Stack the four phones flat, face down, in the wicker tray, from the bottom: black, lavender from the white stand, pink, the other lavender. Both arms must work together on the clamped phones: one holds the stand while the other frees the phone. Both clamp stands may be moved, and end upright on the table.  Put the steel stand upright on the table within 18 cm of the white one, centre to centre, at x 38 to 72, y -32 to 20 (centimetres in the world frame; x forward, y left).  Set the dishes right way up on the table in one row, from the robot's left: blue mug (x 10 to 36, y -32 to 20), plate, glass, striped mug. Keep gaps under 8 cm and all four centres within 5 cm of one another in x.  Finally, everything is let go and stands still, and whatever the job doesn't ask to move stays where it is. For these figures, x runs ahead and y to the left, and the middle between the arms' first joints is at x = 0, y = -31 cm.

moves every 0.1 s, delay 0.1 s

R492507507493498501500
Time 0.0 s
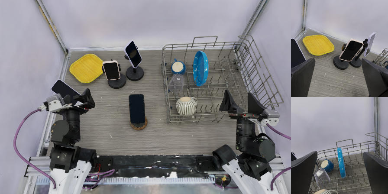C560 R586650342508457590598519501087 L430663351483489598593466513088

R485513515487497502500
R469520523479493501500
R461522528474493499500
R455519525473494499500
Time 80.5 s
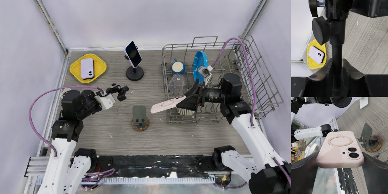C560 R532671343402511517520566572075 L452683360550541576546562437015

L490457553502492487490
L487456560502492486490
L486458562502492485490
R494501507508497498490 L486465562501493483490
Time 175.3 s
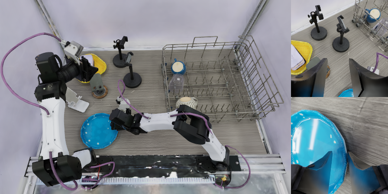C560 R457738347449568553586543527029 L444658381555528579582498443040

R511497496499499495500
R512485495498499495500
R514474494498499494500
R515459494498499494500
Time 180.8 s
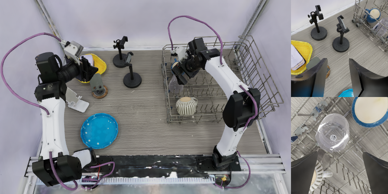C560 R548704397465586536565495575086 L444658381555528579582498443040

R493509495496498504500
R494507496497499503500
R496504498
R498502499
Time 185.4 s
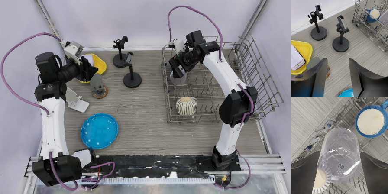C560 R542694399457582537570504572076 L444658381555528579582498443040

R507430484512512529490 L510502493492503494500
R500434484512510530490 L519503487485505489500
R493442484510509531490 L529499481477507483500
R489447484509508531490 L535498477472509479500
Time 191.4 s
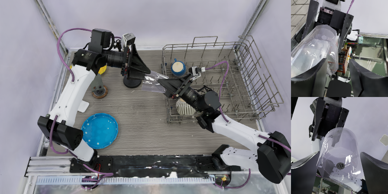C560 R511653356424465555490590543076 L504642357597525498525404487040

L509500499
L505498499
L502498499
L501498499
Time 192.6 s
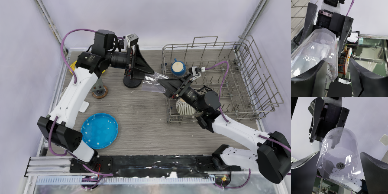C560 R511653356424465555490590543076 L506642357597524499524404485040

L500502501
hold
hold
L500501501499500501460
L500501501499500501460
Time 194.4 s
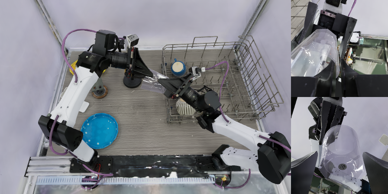C560 R512653356424466555490590542086 L506643357597525498525404486006

R528518477498498499500 L485501495501496504495
R532523478496499499500 L471505491503491509495
R522528500488502496500 L455510483506487515495
R512531520481505495500 L444514478509483520495
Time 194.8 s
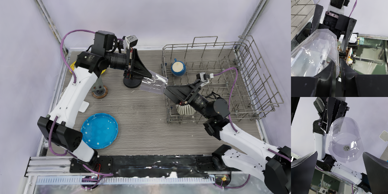C560 R520655349424465555489590543086 L503644356596528501528405487006

R505537541472508492500 L447523474510485525495
R504541552465510491500 L454534472508488528495
R508536555464512492500 L466548476504492530495
R513534555464513493500 L472557482500493532495
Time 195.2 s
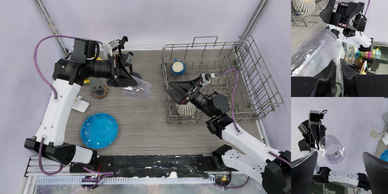C560 R523663358426483566497597522086 L490646348588544519547414481006

R516534552465514493500 L479564485498496533495
R518537551464515493500 L484566486497499533495
R519539548464515493500 L488565488497502533495
R521539545464515494500 L489563490498502533495
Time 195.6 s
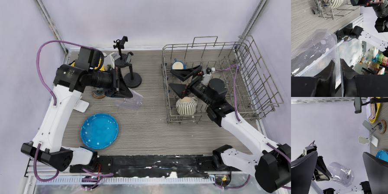C560 R528669374435509576504600491086 L486660344573566521569430482006

R523540543464516494500 L492561492499503533495
R524540540464516494500 L493563494499503533495
R525540537464516494500 L495564497499503533495
R526540534464516494500 L495564499500503533495
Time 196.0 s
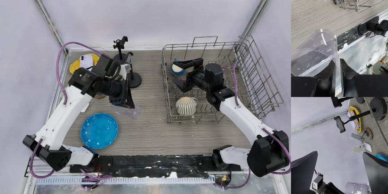C560 R533677387447537577505591460086 L487674339554583517583450477006

R527541532463516494500 L496561500501502533495
R528543529463516494500 L497558501503502532495
R529544526463516494500 L499556502504501532495
R529545522463516494500 L500555503505500531495
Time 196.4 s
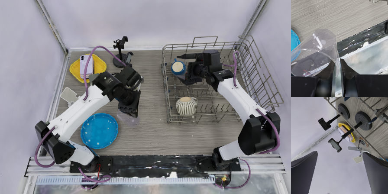C560 R540684399459561568500574433086 L489690336531594512592474469006

R529544522464517494500 L500554504505499528495
R529542522465517495500 L499554505505499524495
R525542523471515496500 L496552505504498518495
R521543523477513496500 L494550505503498513495
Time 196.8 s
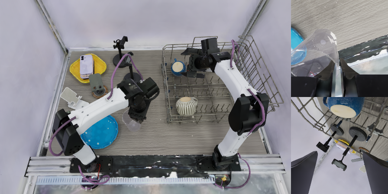C560 R547693410470580553491553415086 L493704336510599513593495465006

R513543516484508497500 L489544502502497510495
R505539512489505497500 L486538499501498509495
R503528506493503497500 L486527499501498508495
R503517504496502498500 L487518499501499508495
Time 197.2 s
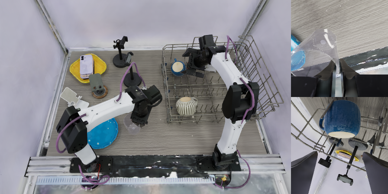C560 R550703416475587543485540410086 L492715336505599513594500465006

R504509503498502498500 L488512500501498507495
R504506502498502498500 L488510500501498508495
R503506502 L486510498501498508495
R503506502 L486510498500499509495
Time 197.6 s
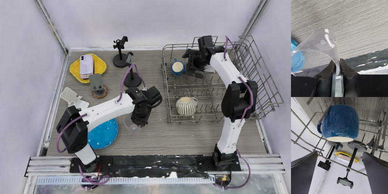C560 R550705417476588542485539409086 L493717336505599514594500465006

R503507501 L486509498500499508495
R502508499497501499500 L490506498500499506495
R501507498 L492503497499499504495
R501503498 L494500497
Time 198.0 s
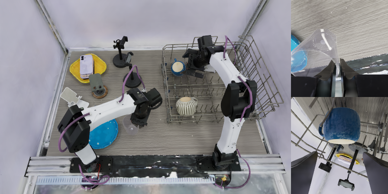C560 R551706417477588541484538409086 L490719336500599515594505466006

L497500498
L498499499
L499499499
R499498500 L500500500
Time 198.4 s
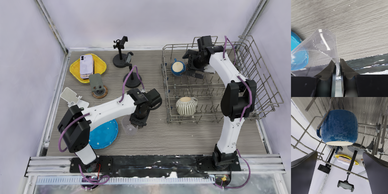C560 R551707417478589540484537408086 L489719336498599514594507466006

R499498500
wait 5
L503502501502501498495
L505504502503500496495
L506506502504500494495
L507506503506500492495
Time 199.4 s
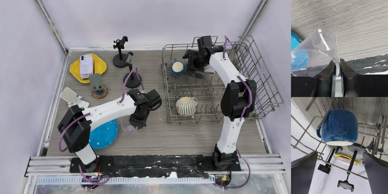C560 R551707417478589540484537408086 L489721335497599514594507466006

L508504503507499491495
L508502503508499490495
L509501503507499491495
L508503504506500493495
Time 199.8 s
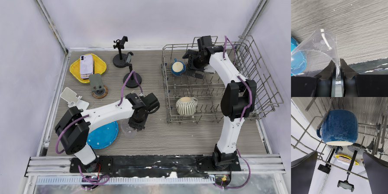C560 R551707417478589540484537408086 L488725334500599516594505467006

L507503504505500495495
L507505504504500496495
L507505504503499496495
L506504504502499496495
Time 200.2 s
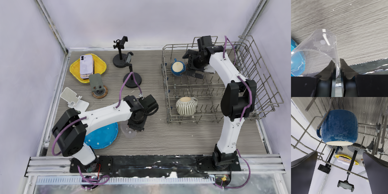C560 R551707417478589540484537408086 L488725334502598518594504466006

L506504504502499497522
L506504504502499497523
L506504503502499497520
L506502504502499497500
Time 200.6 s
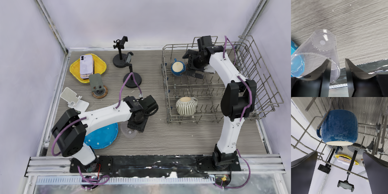C560 R551707417478589540484537408086 L488726334503598519594504466027

L505501503
L504500502
L502499501
hold
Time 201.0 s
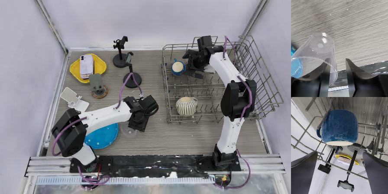C560 R551707417478589540484537408086 L489726335505598520594502467028

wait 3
R499502502 L499493499
R497505503 L499487499
R495510505 L499476498
R493515507 L499465497
R491520507 L501454497
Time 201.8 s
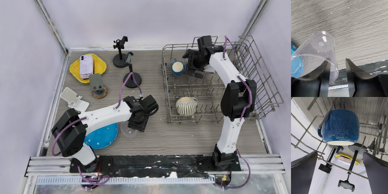C560 R550706418477588542483539409086 L489724334504598520595502468028

R489526506 L499448495
R489531505496500500500 L496449494
R489535504495500499500 L493452493
R492536503494500499500 L491467493
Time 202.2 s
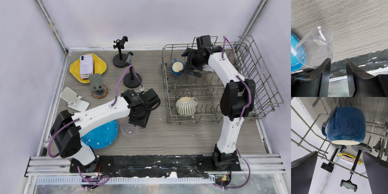C560 R549707420477587544483541410086 L491712335506598521595501468028

R493534503495499499500 L491479493
R493531502496499499500 L492488493
R493530502496499499500 L495490495
R493529501496499499500 L497489497
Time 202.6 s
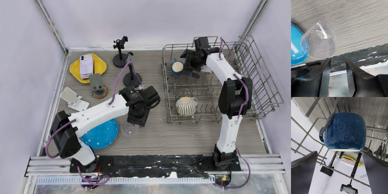C560 R548711422477587543482540410086 L490708334504598519595502468028

R493530500496499498500 L499490499
R493528499496499498500 L500492500
R494526497496499498500 L500496501
R495525496495499498500
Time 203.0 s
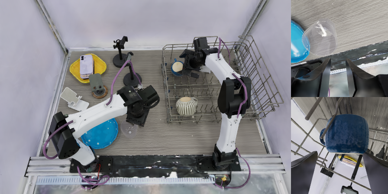C560 R547712423476587544482540410086 L489705333505598520594502467028

R496525496495499498500
R496525495495499498500
R496525496495499498500
R497523496495499498500
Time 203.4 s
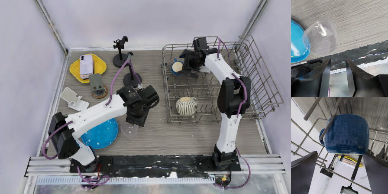C560 R547714423476587543483539410086 L489705333505598520595502467028

R498517497496500499500
R499516497496500499500
R499515497496500499500
R499515497496500499500
R499515497497500499500
R499515497497500499500
R499515497496500499500
R499515497496500499500
R499515497497500499500
R499515497497500499500
R499515497497500499500
R499513496497500499500
R500511494497500499500
R500509493
R500507491498500500500
R499509491
R498510491498501501500
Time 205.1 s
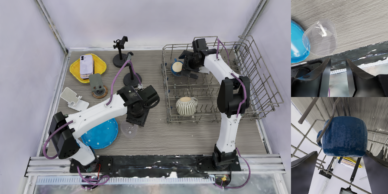C560 R547714423476587543483540410086 L489705333505598520595502467028

R498514493497501501500
R497517494496501501500
R497519495495501500500
R496521495495501500500
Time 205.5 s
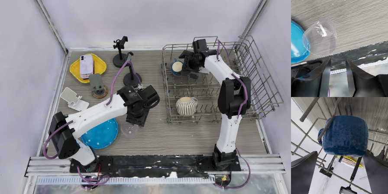C560 R547714423476586545482542411086 L489705333505598520595502467028

R496521495495501500500
R496521495495501500500
R497521495495501500500
R496521495495501500500
R496521495495501500500
R496521495495501500500
R497521495495501500500
R497521495495501500500
R496521495495501500500
R497521495495501500500
R497521495495501500500
R496521495495501500500
R496521495495501500500
R500500500500500500500
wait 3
R500501500500500500460
R500501500500500500460
R500499503501500500460
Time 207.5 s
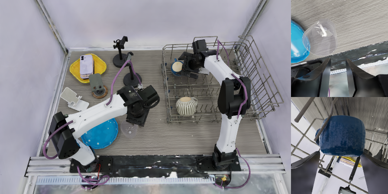C560 R546714422475587543483540410073 L489705333505598520595502467028

R501497506503501500460
R502497506503501500460
R501497506503500500460
R501491502501501500490
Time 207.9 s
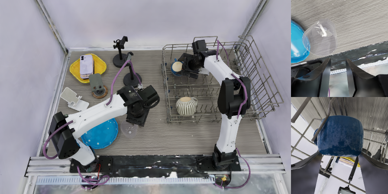C560 R546715422475587543483540410069 L489705333505598520595502467028

R501486498499501499490
R500474496
R500462494498501499490
R499448494500499500490
R498435496502498501460
R503427501509496502467
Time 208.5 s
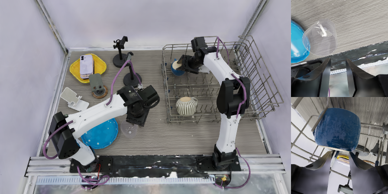C560 R545709421476588541484538409030 L489705333505598520595502467028

R505430493510492502473
R510440480513488502486
R512437473518483502500
R512429467523482503500
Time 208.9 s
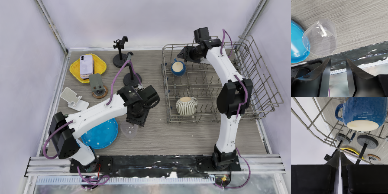C560 R545696423473583549489548413000 L489705333505598520595502467028

R508421467528481503500
R499424467530480503500
R493432468530479503500
R488441468528479503500
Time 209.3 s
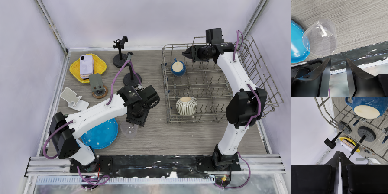C560 R547681416464570562500566425000 L489705333505598520595502467028

R485445469528479502500
R481446468529479502500
R479446467530479502500
R475446465531478502500
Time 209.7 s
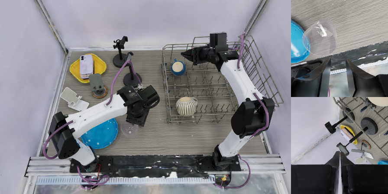C560 R544675411455559567508578438000 L489705333505598520595502467028

R471447463531477502500
R467450462531476502500
R467453461531476502500
R467457460530476502500 L495488495495500494500
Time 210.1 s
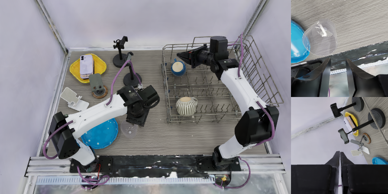C560 R536668403441542569517590460000 L489705333505598520595502467028

R467459458530476502500 L490475490491499488500
R467462456531476502500 L480456488487498480500
R468464455531475502500 L470441487486496473500
R468466454531475503500 L463436487487496469506
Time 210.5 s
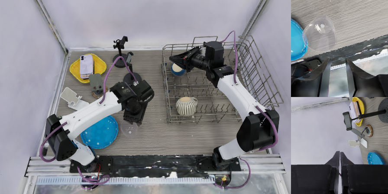C560 R526666395428528563522596482000 L485696334518597514595486474028

R470468454531475503500 L461441485488497468506
R471472452531476503500 L463454490488496468508
R472475450531476503500 L468464495488496468500
R474477448532476503500 L477474506489495467506
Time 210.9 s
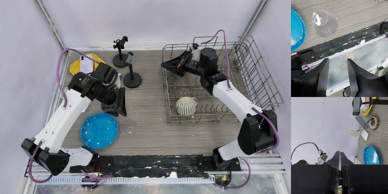C560 R517667387417517554521598502000 L472682336541590514591460488035

R475479448532476503500 L485478513490495466500
R478483447533476503500 L499480523491495465500
R480486447533476503500 L507481531491495464500
R482491447532476503500 L520482532492497466500
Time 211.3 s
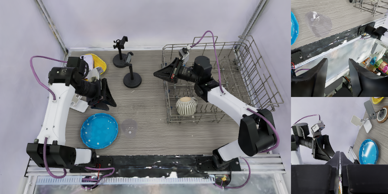C560 R508669376408506538517595526000 L464677343562578513578437507039

R484495447532476504500 L528481532494498469500
R486501448530477504500 L534486525497500476500
R488508450528477503500 L535491518499500482500
R490512457522481502500 L531496506499502487500
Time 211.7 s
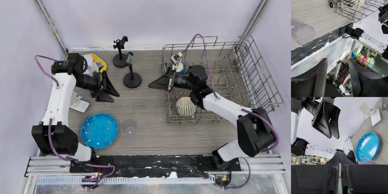C560 R502672363402498519508587549000 L469677353576564511562423515039

R492514463517484501500 L527503498497502490500
R497506474513489501500 L517503495496501492500
R500498483510492501500 L511499495498501493500
R503491490508495502500 L508495495499501494500
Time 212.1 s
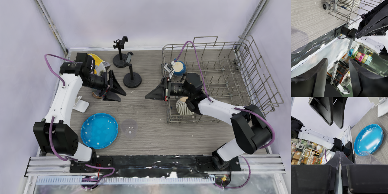C560 R499679354400496506501581558000 L475678354579561509559421515039

R503490492507496501500 L507494494499501494500
R503491492505496501500 L506494493499501494500
R503493492505496500500 L506494493499501494500
R503493493504497500500 L505495493499501495500
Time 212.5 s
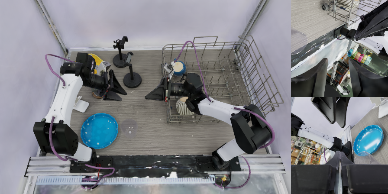C560 R499679353400495504499579561000 L475678355580559509558420515039

R502493495503498501500 L504496495499501496500
R502492497 L503497497500501497500
R502493498
R501495500
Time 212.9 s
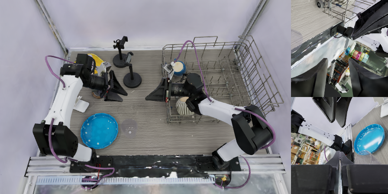C560 R499677352400495501497577564000 L477677353582556508555418515039

R501498501
hold
R500501502
R500500502
R500501502
hold
R502503513492506497514
R504506525484511494507
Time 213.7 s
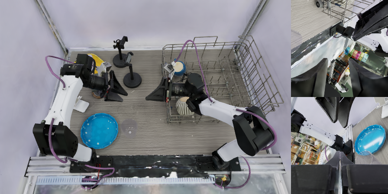C560 R500677351400494501497577564000 L477677353583556508554417515039

R507506538478518491509
R511503549475523491500
R515502553474526490510
R518503552474527491508
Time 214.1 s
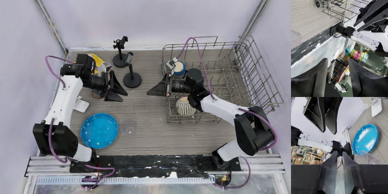C560 R502678363402505518513588546011 L477677353583556508554417515039

R520504549474527491513
R522505547475527491508
R524506544475527491513
R526507543475527491508
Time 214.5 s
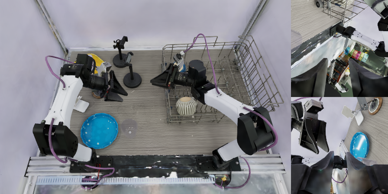C560 R507678375409517537527593524024 L477677353583556508554417515039

R527510541474527491514
R529514540473527491509
R530518539473527491515
R531523537472527491509
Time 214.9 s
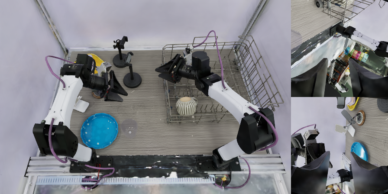C560 R515676386422532553537593497039 L477677353583556508554417515039

R532525534472528491516
R532524531473528491510
R533524529473528490517
R533524527474528490511
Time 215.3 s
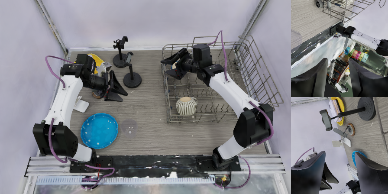C560 R523679396439551561539586467057 L477677353583556508554417515039

R534525525474529490519
R535528523474530490512
R534529520474530490518
R534530519474530489511
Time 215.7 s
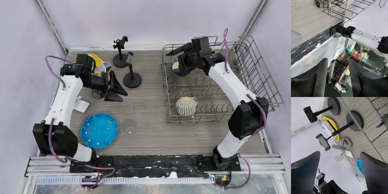C560 R531683405461570560532571438079 L477677353582556508555418515039

R533532517474530489508
R533534514475531489500
R532538511475531488500
R531540508475531488500
